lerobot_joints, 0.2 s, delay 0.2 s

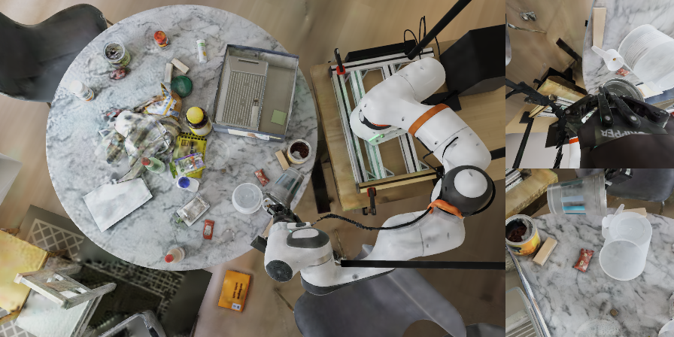R joints -68 -74 94 -114 49 87 135, 370 261 124, -23 -46 -86, 73 -66 16, 7. Camera 493 285 1356, -3 -14 -99, -98 19 0
{"j1.pos": -68.5, "j2.pos": -74.5, "j3.pos": 94.5, "j4.pos": -114.1, "j5.pos": 49.5, "j6.pos": 87.2, "j7.pos": 135.4, "grip.pos": 8}

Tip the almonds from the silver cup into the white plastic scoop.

{"j1.pos": -51.5, "j2.pos": -72.0, "j3.pos": 86.5, "j4.pos": -140.0, "j5.pos": 60.8, "j6.pos": 106.0, "j7.pos": 116.8, "grip.pos": 7}
